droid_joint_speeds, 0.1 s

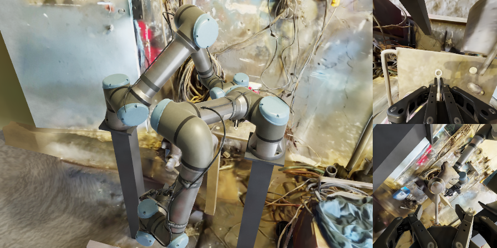R joints 61 -161 -88 -109 64 -230, -147 39 34, 100 -4 0, -3 -66 75, 88. L joints -135 -140 -109 -17 94 -231, 332 -162 17, 7 1 -100, -11 99 0, 9. Camera -1098 -297 1243, 73 21 -66, 28 -96 0

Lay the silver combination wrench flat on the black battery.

[0.00, 0.00, 0.00, 0.00, 0.00, 0.00, 0.00, 0.09, 0.37, -0.17, -0.20, -0.02, 0.30, 1.00]
